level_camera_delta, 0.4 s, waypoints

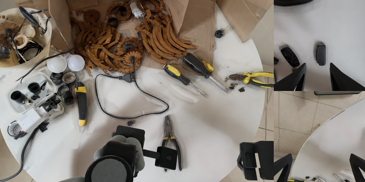R 264 468 28, 0 100 0, -100 0 3, 89. L -26 549 55, 1 100 0, -19 0 -98, 36. Camera 603, -1 92 39, 100 1 0

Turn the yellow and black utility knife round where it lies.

L462477531496530502509
